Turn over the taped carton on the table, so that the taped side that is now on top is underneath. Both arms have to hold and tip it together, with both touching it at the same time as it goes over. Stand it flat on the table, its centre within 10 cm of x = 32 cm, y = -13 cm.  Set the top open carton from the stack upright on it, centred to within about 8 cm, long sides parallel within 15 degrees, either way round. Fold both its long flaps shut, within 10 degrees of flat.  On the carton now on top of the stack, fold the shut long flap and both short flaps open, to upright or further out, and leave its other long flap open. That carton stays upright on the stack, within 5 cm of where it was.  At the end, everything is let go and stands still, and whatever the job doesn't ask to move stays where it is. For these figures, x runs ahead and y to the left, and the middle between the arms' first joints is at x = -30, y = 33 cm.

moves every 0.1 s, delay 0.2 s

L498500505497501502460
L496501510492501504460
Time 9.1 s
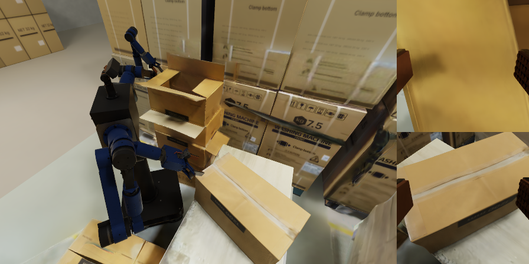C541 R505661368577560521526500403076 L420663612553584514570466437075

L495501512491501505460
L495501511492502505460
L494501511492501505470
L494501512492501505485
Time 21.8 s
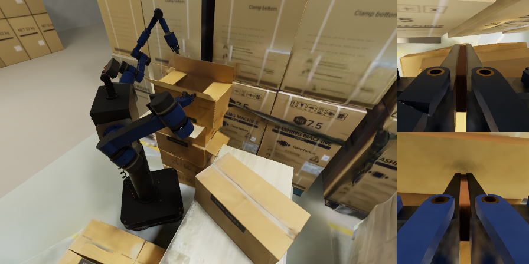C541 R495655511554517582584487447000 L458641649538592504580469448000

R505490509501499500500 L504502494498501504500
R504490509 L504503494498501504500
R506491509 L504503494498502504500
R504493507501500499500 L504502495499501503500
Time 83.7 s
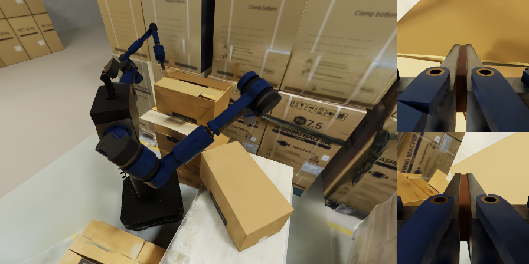C541 R559633418524580554508554416000 L424662630521586453559527576000

R498542626515495509500
R491546618515497511500
R486548608514499512500
R482547594512501513500
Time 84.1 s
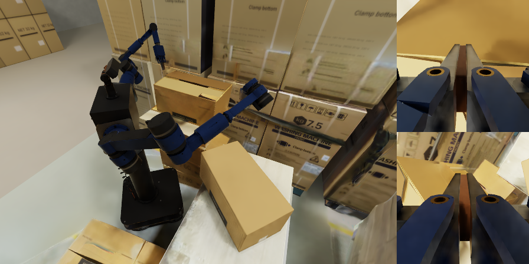C541 R560648472512567573506573432000 L424662630521586453559527576000

R481546583511503514500
R482543568510504513500
R483538555508504512500
R486532542506504510500
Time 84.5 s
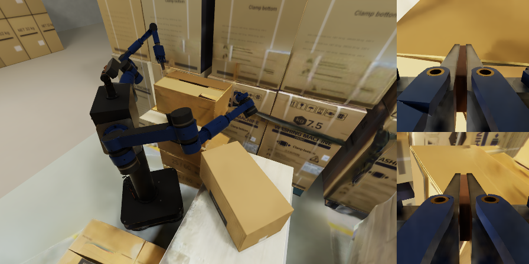C541 R554667508504554584488584447000 L424662630521586453559527576000

R488524530504503507500
R493515516502502504500
R497506505
hold
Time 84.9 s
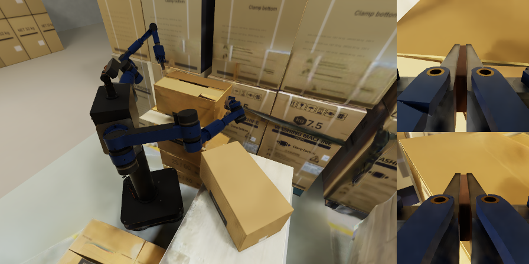C541 R549677522502548587477585453000 L424662630521586453559527576000

hold
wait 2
R501502503 L501506500502500500500
R502504506 L502512500503500501500
R502505506500501499500 L501513500503499501500
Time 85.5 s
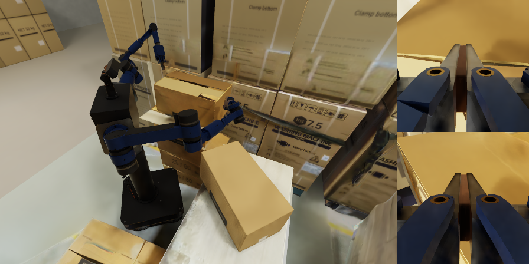C541 R549677522503548588476585454000 L425663630521586454560526576000

R502506506 L501513501503499501500
R501506506 L502514501503500502500
R500504505501501500500 L501512500503500502500
R500504505 L501511500503500501500
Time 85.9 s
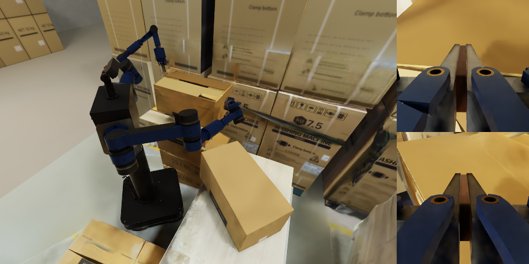C541 R550679525504548588476586454000 L426669631520589459559523578000

R499505506 L502513500503500501500
R500504507500501499500 L502514500504499502500
R500504507 L502514500504499502500
R500504506500501500500 L502514499503500501500
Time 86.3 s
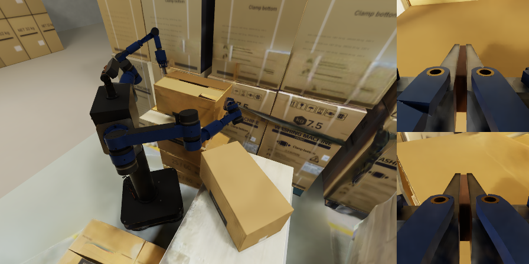C541 R550681528506547588476586455000 L427674630519591463558520579000

R498503506 L501511499502500501500
R496503506 L504509498502499500500
R494502508 L507509496503499499500
R493502508 L507510495503500499500
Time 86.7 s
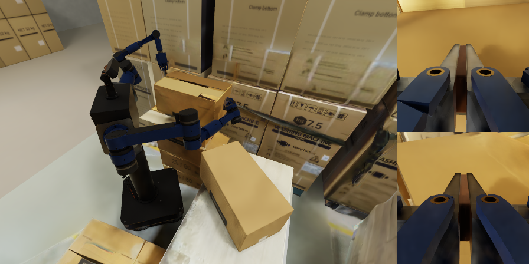C541 R549682530506547588476586455000 L429679630518593467557517580000

R493502509 L508510495503500499500
R494502508 L506509496502499499500
R493501506 L505504496501499498500
R494500504 L505501496500499497500
